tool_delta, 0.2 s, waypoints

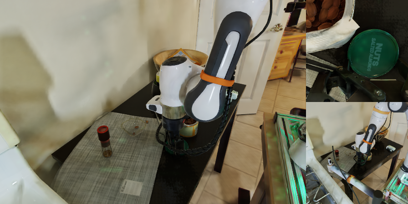R 51 538 505, 0 100 -1, 24 -1 -97, 88. Camera 537, -2 54 84, 100 4 0

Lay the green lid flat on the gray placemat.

R498498498500500500500
